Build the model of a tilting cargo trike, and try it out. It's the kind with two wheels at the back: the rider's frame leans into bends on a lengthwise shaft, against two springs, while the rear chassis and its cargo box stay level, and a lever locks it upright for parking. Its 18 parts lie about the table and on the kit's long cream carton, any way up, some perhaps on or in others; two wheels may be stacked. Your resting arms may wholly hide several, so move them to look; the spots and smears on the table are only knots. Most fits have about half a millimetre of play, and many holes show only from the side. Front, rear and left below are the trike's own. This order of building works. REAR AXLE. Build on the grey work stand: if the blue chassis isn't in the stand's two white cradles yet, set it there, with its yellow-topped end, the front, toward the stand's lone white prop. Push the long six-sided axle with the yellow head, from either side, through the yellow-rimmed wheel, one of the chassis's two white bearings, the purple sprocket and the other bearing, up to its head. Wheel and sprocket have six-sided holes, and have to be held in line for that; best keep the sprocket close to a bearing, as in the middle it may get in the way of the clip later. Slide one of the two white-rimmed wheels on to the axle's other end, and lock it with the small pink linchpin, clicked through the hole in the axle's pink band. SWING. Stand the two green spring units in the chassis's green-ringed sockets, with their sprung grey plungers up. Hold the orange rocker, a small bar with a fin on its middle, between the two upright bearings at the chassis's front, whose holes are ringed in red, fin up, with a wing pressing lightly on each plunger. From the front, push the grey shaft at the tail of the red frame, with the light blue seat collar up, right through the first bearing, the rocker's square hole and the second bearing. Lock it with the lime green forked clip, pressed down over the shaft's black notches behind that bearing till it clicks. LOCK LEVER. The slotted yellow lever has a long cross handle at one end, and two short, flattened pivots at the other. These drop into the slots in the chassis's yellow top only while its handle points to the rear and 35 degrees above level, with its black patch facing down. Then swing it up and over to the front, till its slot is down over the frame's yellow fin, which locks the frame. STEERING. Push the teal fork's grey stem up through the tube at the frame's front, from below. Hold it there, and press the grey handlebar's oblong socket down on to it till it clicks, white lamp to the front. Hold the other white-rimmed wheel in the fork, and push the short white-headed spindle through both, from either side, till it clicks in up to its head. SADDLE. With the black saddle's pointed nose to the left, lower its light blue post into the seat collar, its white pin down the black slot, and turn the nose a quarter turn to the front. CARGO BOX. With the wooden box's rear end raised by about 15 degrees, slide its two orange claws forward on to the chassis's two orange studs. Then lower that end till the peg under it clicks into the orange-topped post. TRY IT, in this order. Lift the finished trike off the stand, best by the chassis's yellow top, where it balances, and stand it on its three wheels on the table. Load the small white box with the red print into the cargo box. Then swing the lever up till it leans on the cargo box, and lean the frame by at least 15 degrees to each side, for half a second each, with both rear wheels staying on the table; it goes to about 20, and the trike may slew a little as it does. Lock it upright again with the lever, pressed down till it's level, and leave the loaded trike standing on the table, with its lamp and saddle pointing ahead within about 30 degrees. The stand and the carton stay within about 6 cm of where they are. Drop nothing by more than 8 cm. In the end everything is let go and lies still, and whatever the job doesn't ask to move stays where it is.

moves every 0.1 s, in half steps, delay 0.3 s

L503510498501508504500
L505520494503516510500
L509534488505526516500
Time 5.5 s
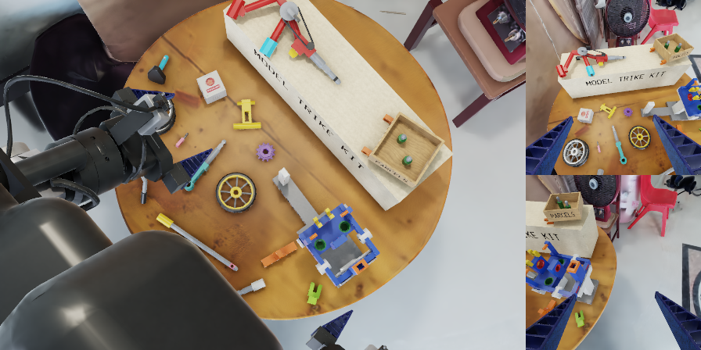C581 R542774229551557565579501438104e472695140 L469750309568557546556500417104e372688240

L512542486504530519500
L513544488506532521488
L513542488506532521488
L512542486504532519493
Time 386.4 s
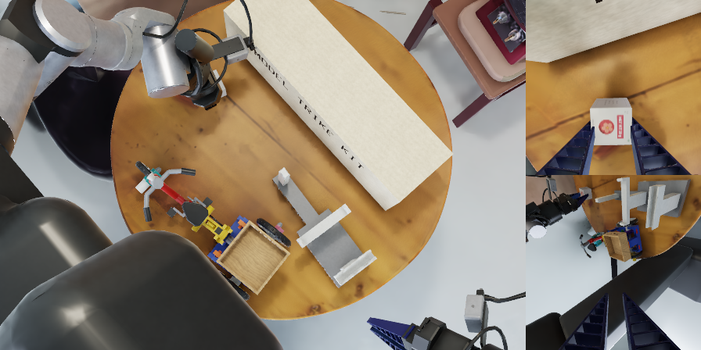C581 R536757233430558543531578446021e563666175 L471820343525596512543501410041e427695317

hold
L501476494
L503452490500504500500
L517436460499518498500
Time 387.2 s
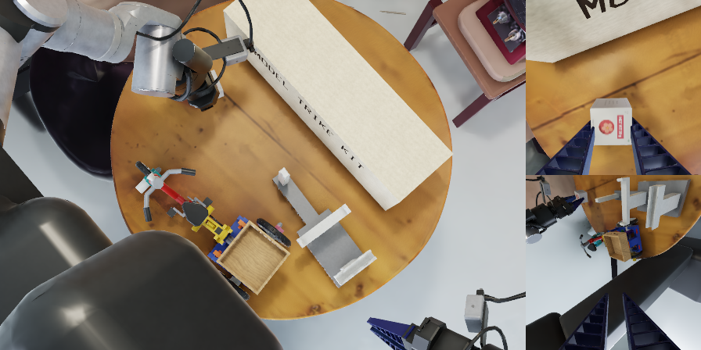C581 R536757233430558543531578446021e563666175 L472809337525596511534502406041e420686324

L531442409498532497500
L527450420498530497500
L523460430500526497500
L519466438499522498500
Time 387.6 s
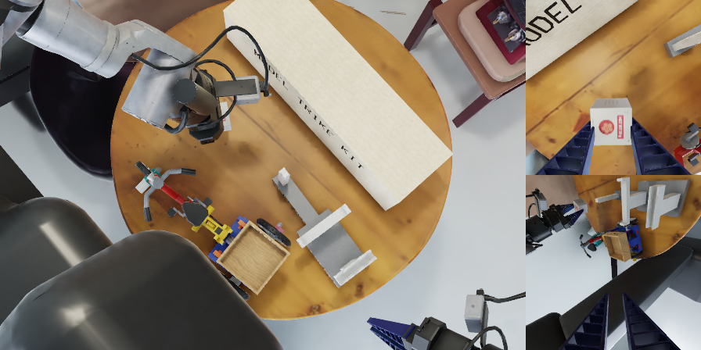C581 R536757233430558543531578446021e563666175 L477799320527596505514501401041e417681327

L519468436499522498500
L522470433499524498500
L523474430499526498500
L522478433499526498500
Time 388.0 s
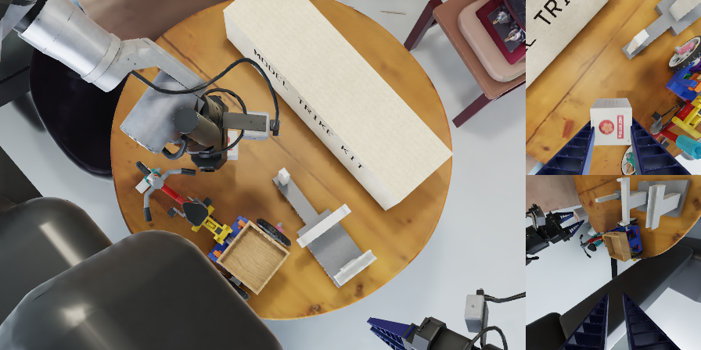C581 R536757233430558543531578446021e563666175 L481790305528596499494501400042e419680328

L521482429499526498500
L519484433500524497500
L521486432500524497500
L520488430500526500500
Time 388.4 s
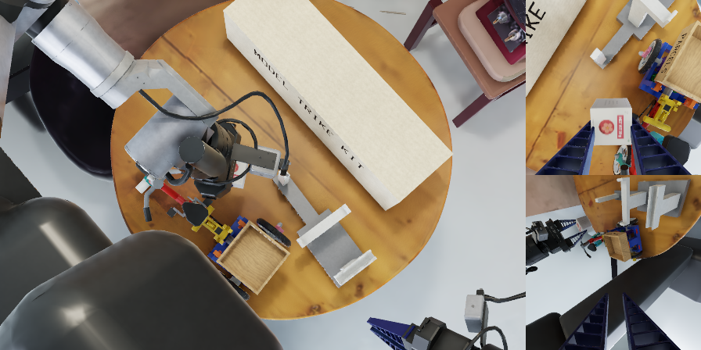C581 R536757233430558543531578446021e563666175 L484786293528596494478500402042e423680327

L521488434499524498500
L521490434499524498500
L517490437500524500500
L517490442499520498500
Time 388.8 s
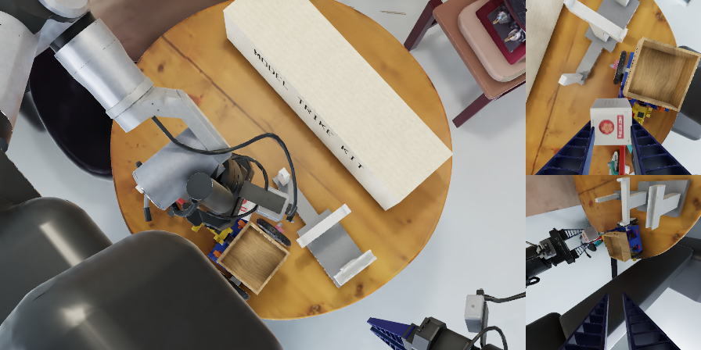C581 R536757233430558543531578446021e563666175 L488784277527596488460500408042e431684325

L512494463500514497500
L510500470502512499500
L510502470500512500500
L510504473500510500500
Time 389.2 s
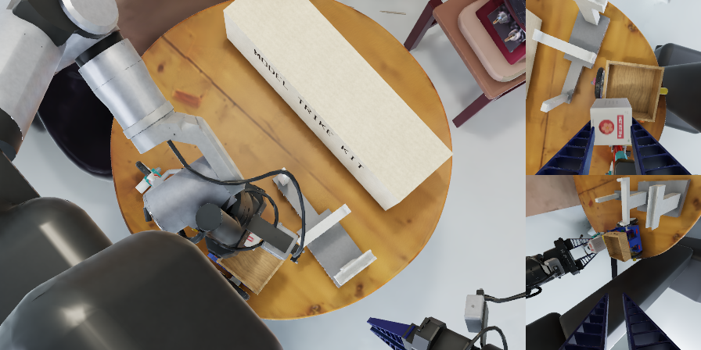C581 R536757233430558543531578446021e563666175 L491783267525596485448500415042e438687322

L508504481500508500500
L506502485500506500500
L506502488499504498500
L506502488499504498500
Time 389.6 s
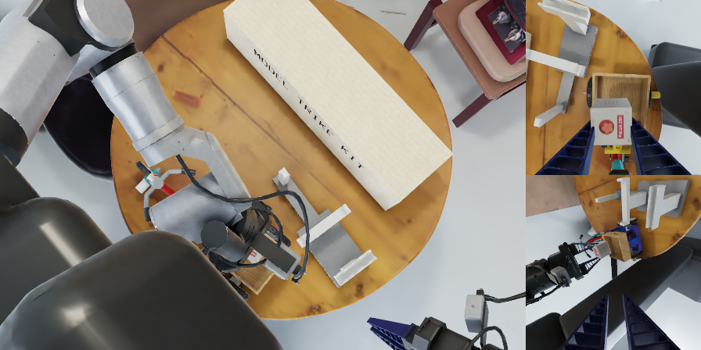C581 R536757233430558543531578446021e563666175 L492783262524596483442500419042e441688320

L506502488502504499500
L506502488502504499500
L504502489500504500500
L504500495
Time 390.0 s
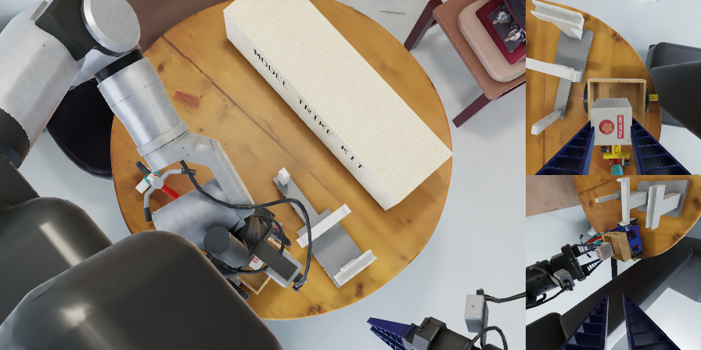C581 R536757233430558543531578446021e563666175 L493784259524596482440500420042e443689318

L505498496
hold
hold
hold
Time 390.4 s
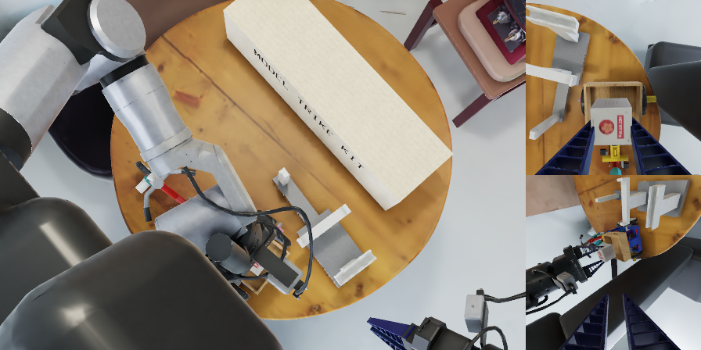C581 R536757233430558543531578446021e563666175 L493784258523596482438500422042e444690317

L503510498
L502522496502502499500
L499530498
L499528498
L500524500
L499514498
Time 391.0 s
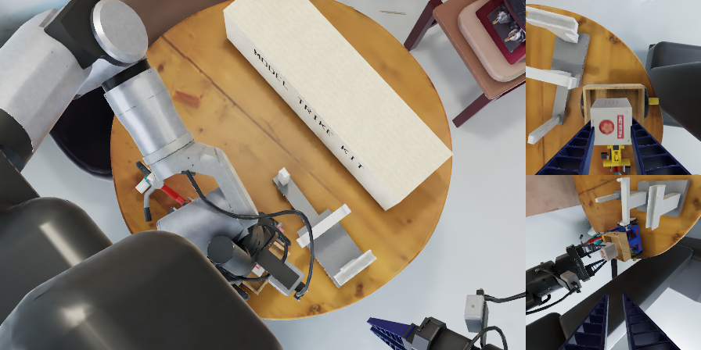C581 R536757233430558543531578446021e563666175 L494788257524596482437501422042e445691316

L497512500
L500512500
L499512498
L500512500
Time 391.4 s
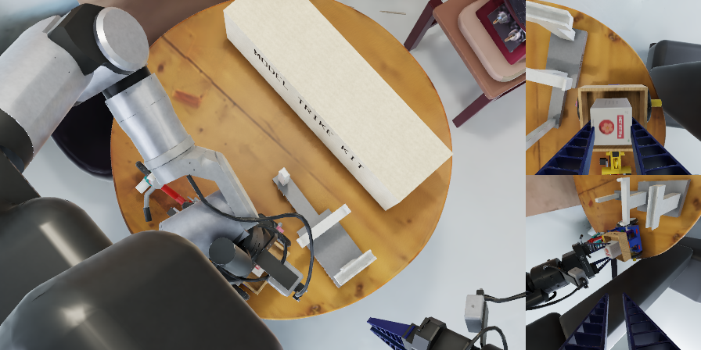C581 R536757233430558543531578446021e563666175 L494791257524596483437501422042e444693314

L499512498
L500512500
L499508498
L499504498
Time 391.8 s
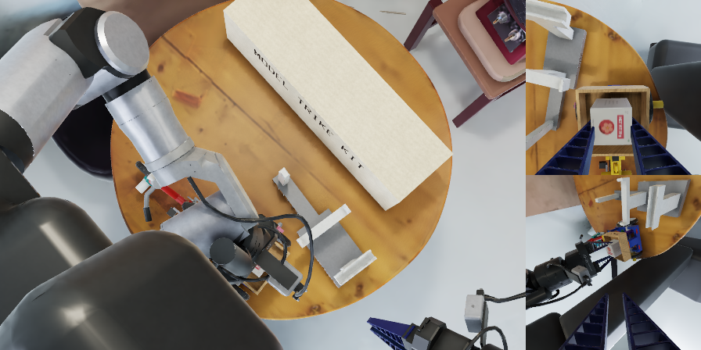C581 R536757233430558543531578446021e563666175 L494794257524596483437501422042e444694313

hold
hold
hold
hold
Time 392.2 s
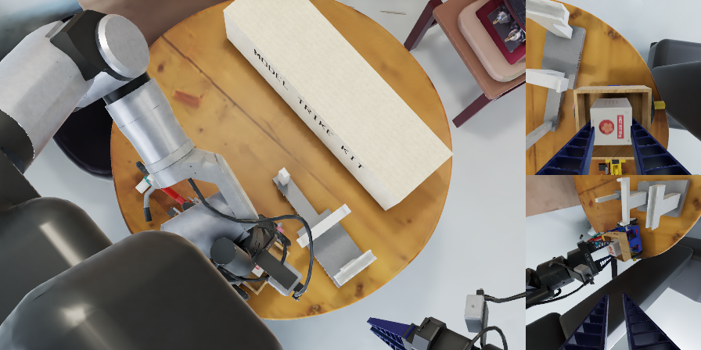C581 R536757233430558543531578446021e563666175 L494795257524596483437501422042e444694313

hold
L500500500499500498514
L500500500499500498510
L500500503500500500506
L498500501
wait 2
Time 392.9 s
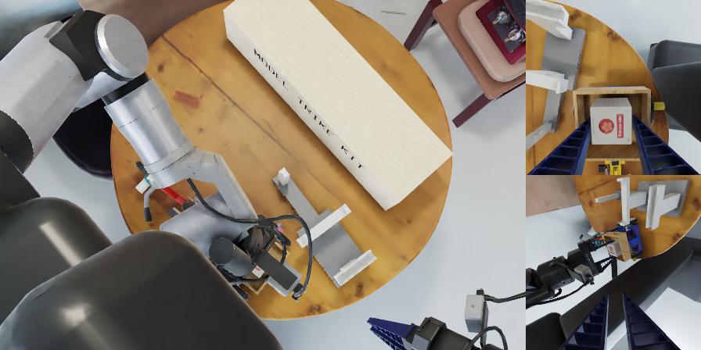C581 R536757233430558543531578446021e563666175 L494795257524595482437501422052e444694313

L498484504
L494470505
L492444509
L487426510
L496450505
L502482499
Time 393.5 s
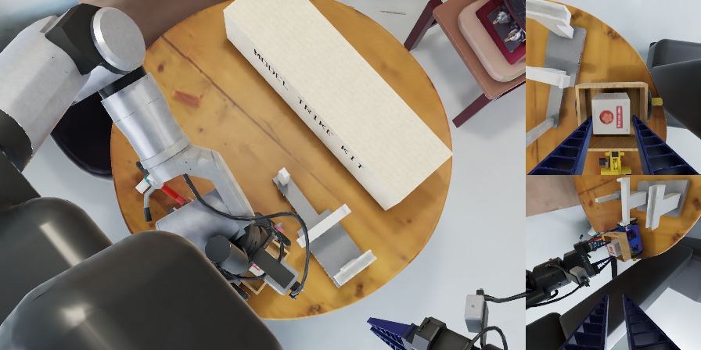C581 R536757233430558543531578446021e563666175 L491789258523596483437501422052e443692316

L502498499
hold
hold
R489506508504494495500 L492482506499500498500
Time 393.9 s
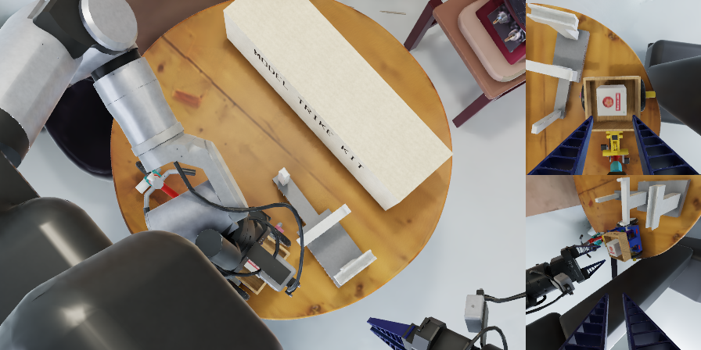C581 R536757233430558543531578446021e563666175 L491783259524595482437501422052e441688320

R478512514507488490500 L484464515496500495500
R467514520512482489500 L464472529493500490478
R463516520513480488500 L452484536490500487478
R466516521513482488500 L442496536490500490488
R467516520512482489540 L444498535490500490500
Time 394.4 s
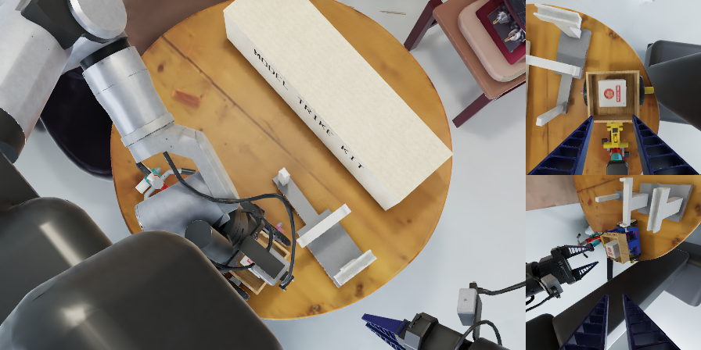C581 R534759235431560541538578450021e563666175 L489779262527594481437502422047e437685322

R466516521513482488540 L442500539492500489500
R467514520513482488530 L442500536492500489500
R466516518512482489511 L442500536489500488500
R466516521513482488500 L440500540489500488500
